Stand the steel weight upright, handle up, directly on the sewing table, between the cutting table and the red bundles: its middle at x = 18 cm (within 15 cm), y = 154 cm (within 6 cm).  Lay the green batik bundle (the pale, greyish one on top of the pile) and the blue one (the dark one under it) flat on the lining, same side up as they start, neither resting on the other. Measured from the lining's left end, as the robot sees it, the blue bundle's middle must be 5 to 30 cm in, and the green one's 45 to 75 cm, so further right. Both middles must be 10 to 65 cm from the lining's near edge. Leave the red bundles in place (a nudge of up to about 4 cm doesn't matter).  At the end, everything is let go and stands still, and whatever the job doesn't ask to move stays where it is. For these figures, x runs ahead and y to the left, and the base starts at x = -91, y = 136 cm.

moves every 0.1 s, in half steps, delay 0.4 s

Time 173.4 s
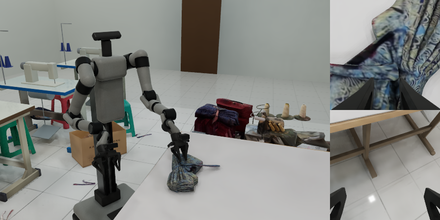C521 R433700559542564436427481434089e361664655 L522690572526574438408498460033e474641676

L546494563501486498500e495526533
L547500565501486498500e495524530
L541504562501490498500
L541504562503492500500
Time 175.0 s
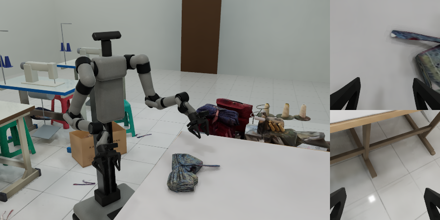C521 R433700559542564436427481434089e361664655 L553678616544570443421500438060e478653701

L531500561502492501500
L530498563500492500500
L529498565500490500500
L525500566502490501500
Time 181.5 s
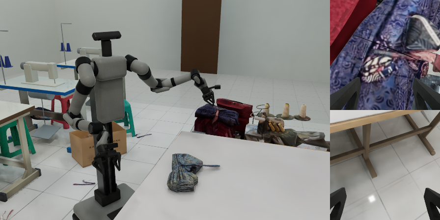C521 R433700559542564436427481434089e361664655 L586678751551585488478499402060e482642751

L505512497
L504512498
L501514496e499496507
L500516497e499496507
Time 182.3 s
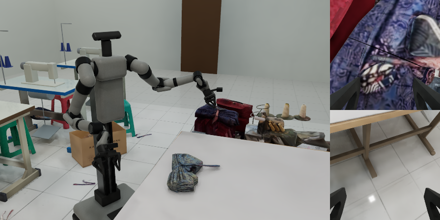C521 R433700559542564436427481434089e361664655 L588682750549586488478499403060e485640750

L496518499
L496522499
L494526498
L500500500500500500500
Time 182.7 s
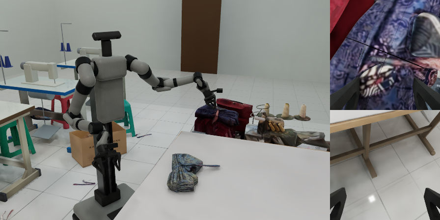C521 R433700559542564436427481434089e361664655 L589684750549586488477500403060e485640751

L500500500
hold
L497506500
L497512500
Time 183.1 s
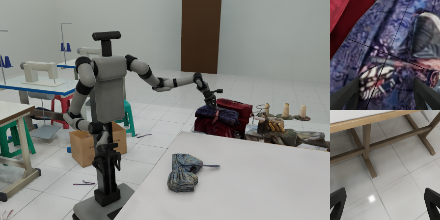C521 R433700559542564436427481434089e361664655 L589685750550586488477500403060e485640751

L497516500
L497520500
L496518499502500501460
L494516498500500503460
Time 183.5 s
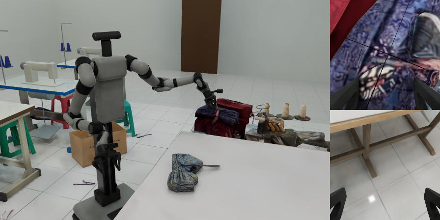C521 R433700559542564436427481434089e361664655 L589685750550586488477500403060e485640751

L487522500500500506460
L486522501500498506474
L487522502500498506489
L487522500500500506490
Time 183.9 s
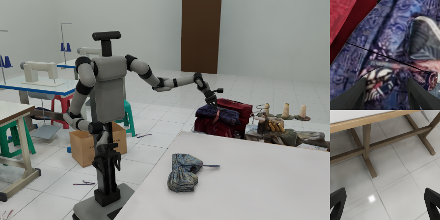C521 R433700559542564436427481434089e361664655 L591684750552585488476500403036e485640750

L489518501502500504490
L489516501
L492514501
L492514501
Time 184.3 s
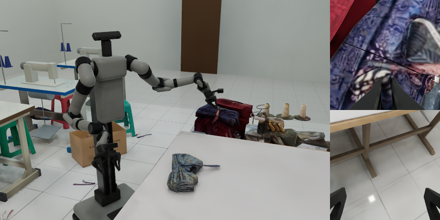C521 R433700559542564436427481434089e361664655 L591685750552585488476500403011e485640750

L492514501
L492514501
L492514501
L492512501
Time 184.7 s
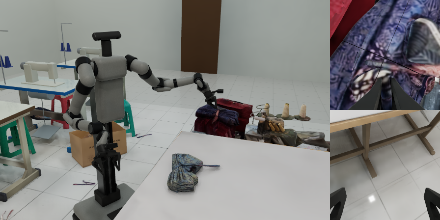C521 R433700559542564436427481434089e361664655 L591685750551585488476501403011e485640750

L492514501
L492512501
L487490500498500499490
L484466497497502495490
L484444497495504490490
L492426493495506485491
L493422486494508482491
L497412482493508478491
L505400467492510475491
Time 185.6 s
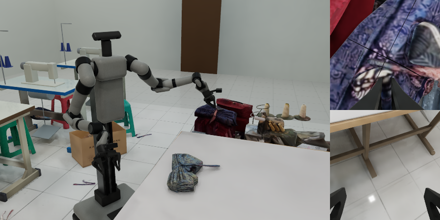C521 R433700559542564436427481434089e361664655 L588682750552584488476501403010e482642752

L508400451494512476491
L505420433496516480491
L502438428496518483491
L502454425496516486491
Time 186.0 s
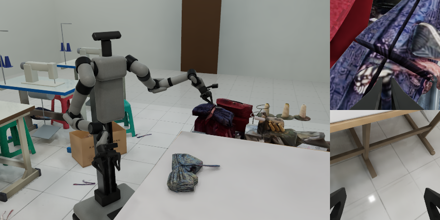C521 R433700559542564436427481434089e361664655 L583675749556581484473499404010e476644755

L501462422498516487491
L504462419498514487491
L507452421497514485491
L510450421496514483491e512496492
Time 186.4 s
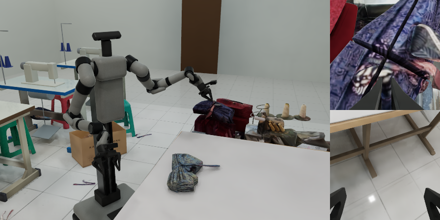C521 R433700559542564436427481434089e361664655 L580668737559577475463498407010e474646754

L510452424496514483491e514496493
L513454424499514483491
L514452422499514483491
L517448419496512483491
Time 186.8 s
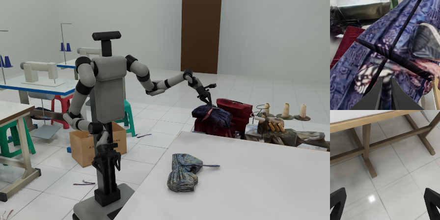C521 R433700559542564436427481434089e361664655 L576670722556576469455496411010e474649752

L518448421496512483491
L517448419496510483491
L518448421496508483491
L520450422496508483491
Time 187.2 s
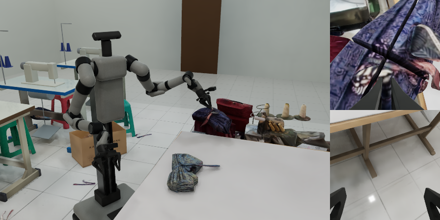C521 R433700559542564436427481434089e361664655 L574671708554576464447497415010e475649749

L523448425496506483491
L524448423496506483491
L527446423496506483491e535484475
L528448424495506485491e537482476
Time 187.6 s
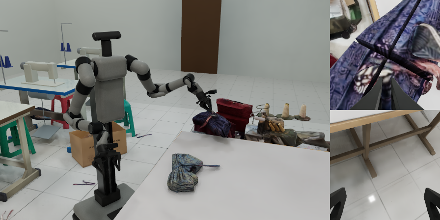C521 R433700559542564436427481434089e361664655 L573672695552575460442496419010e477650745

L526448424495506485491
L527446423495506485491
L530446423492506485491
L531446424493504483491
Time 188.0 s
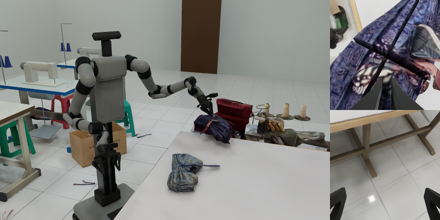C521 R433700559542564436427481434089e361664655 L573673681551575458439497421010e481650739

L530446425495504485491
L528448421493506486491
L530450423492506485491
L529464430493504486491
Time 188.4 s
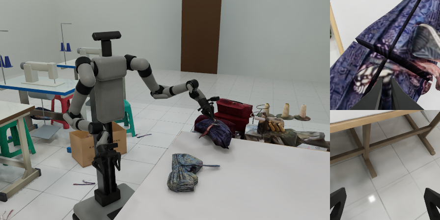C521 R433700559542564436427481434089e361664655 L573675667548575455434497425010e486649733

L528476434495502488491
L526488454496500489491
L528488471495498490491
L526490483497498492491
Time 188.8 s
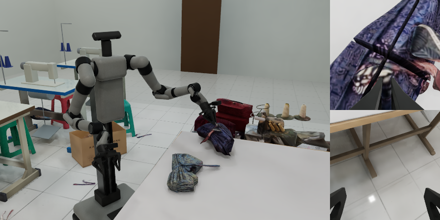C521 R433700559542564436427481434089e361664655 L573678652546575452430498429010e489647725

L519482484497500492491
L515486489497500495491
L513492490e499502486
L513494490e497504485
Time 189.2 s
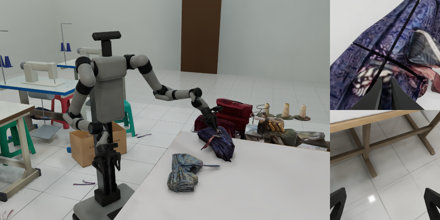C521 R433700559542564436427481434089e361664655 L575683647546575453430499429010e491646721

L509496489497500497491
L508494491
L511492494
L509496492
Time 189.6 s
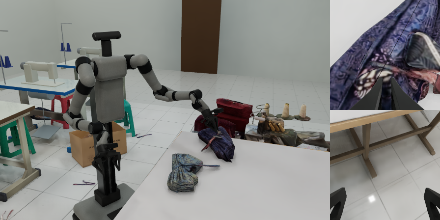C521 R433700559542564436427481434089e361664655 L575685646547575454430500429010e490646720

L509496492497500497491
L511488494
L511486494
L509484492
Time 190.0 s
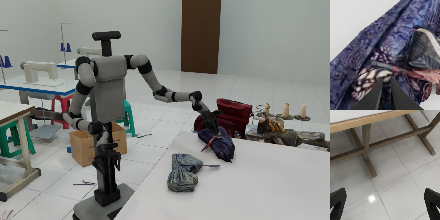C521 R433700559542564436427481434089e361664655 L575688646547576454430500428010e490646719

L511482494
L510482495
L510482495
L510484495
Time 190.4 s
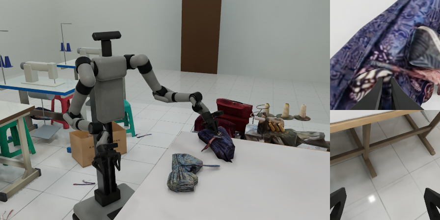C521 R433700559542564436427481434089e361664655 L576689646547576454430499428010e490646719

L507486495
L508488497
L505492497
L504492498
L501494498
hold
L501498498500500500514
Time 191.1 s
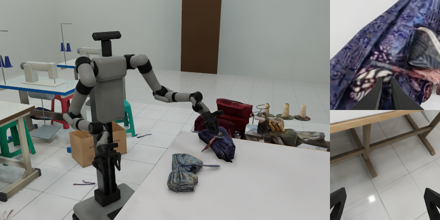C521 R434700559542564436427481434089e361664655 L576688645547575454430499428010e490646718

L500498500500500500514
L500500500500500500511
L495510506
L496514507
L496512507
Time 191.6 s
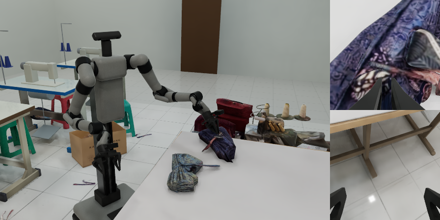C521 R434700559542564436428481434089e361664655 L577686645548574453430500428016e490646718

L491486511502500501513
L486460517500500500513
L487438518497500497520
L490436523498498496515
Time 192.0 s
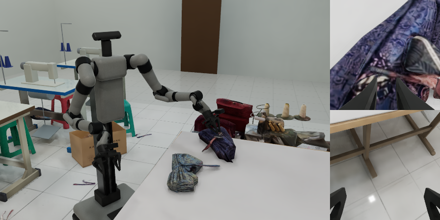C521 R434700559542564436428481434089e361664655 L577685644548574452430500429021e490646718

L485442524500498497521
L482444524500500497515
L491466513500500497508
L499492507
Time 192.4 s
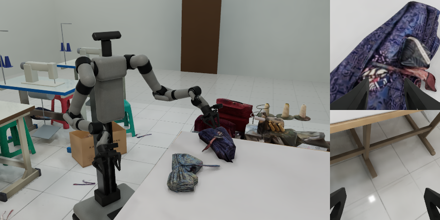C521 R434700559542564436428481434089e361664655 L574675647549572451430499429046e489647721

L499504504
L499504504
hold
hold
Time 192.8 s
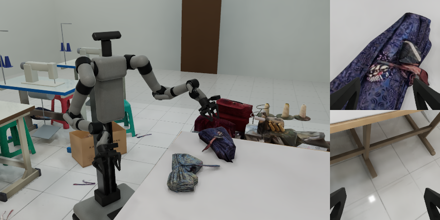C521 R434700559542564436428481434089e361664655 L573667650550571450430500429060e489647723

hold
hold
hold
hold
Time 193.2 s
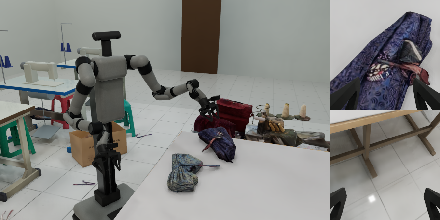C521 R434700559542564436428481434089e361664655 L572667650550571451430500429060e489647723

hold
hold
hold
hold
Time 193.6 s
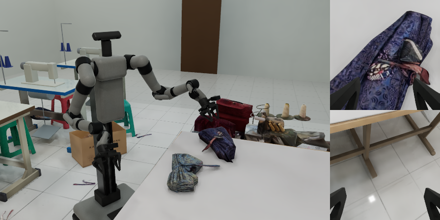C521 R434700559542564436428481434089e361664655 L572668650550571451430500429060e489647723

hold
hold
hold
hold
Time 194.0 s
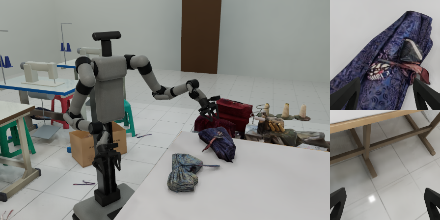C521 R434700559542564436428481434089e361664655 L572668650550571451430500429060e489647723

done
